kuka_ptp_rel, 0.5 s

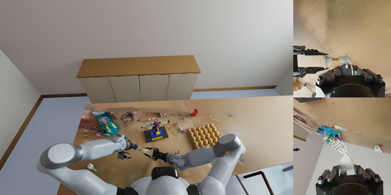R joints 28 46 -111 123 -140 -21 -35, 352 81 189, 39 90 -20, -89 31 -34, 38. L joints -87 -47 135 -129 36 -17 12, 381 137 194, 27 -32 -91, 36 91 -21, 22. Camera -54 53 1290, 66 -1 -75, -4 -100 -2

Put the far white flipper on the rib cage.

R: GRIP(0.0)
L: PTP_REL {A1 2.89, A2 -0.87, A3 -0.88, A4 0.71, A5 0.41, A6 1.81, A7 0.15}
L: GRIP(21.4)
